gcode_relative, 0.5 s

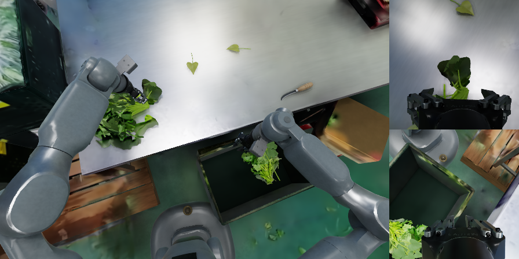R 427 -280 40, 0 26 -97, 71 69 18, 25. L 722 106 135, 28 -17 -95, -80 -59 -13, 101. Camera 300 -48 899, 27 -7 -96, -17 -99 2

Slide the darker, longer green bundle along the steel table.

T1 G91 G1 X0.0 Y0.0 Z0.0 A0.0 B0.0 C0.0 S25.6
T2 G91 G1 X11.5 Y-9.6 Z-33.6 A0.7 B-0.3 C-0.7 S101.0
